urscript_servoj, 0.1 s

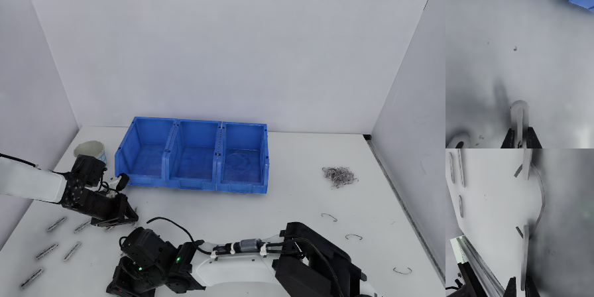R joints 71 152 116 -4 -14 78, 173 246 14, 1 77 -63, 1 -63 -77, 10. L joints -11 107 52 -9 28 -15, 362 250 24, 28 -52 -80, -12 -85 51, 12. Camera -133 0 706, 76 1 -65, 2 -100 2
servoj([1.2468, 2.6614, 2.0294, -0.0761, -0.2392, 1.3580]) # right
rq_move(229) # right
servoj([-0.1949, 1.8751, 0.9121, -0.1633, 0.4806, -0.2638]) # left
rq_move(221) # left

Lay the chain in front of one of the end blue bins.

servoj([1.2722, 2.5402, 1.9365, -0.1192, -0.2196, 1.3893]) # right
rq_move(228) # right
rq_move(228) # left
